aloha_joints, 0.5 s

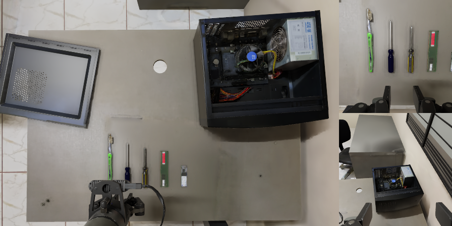R joints 68 -148 109 -104 -83 -13, 265 -239 676, 79 -19 -57, -16 -98 11, 88. L joints 37 -90 126 -125 -91 -53, 351 60 202, -1 0 -100, 0 -100 0, 35. Camera 575 -70 842, 2 0 -100, -1 -100 0
[0.645, -1.562, 2.204, -2.180, -1.586, -0.930, 0.39, 1.181, -2.583, 1.903, -1.817, -1.441, -0.227, 1.00]

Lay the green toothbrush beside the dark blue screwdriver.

done
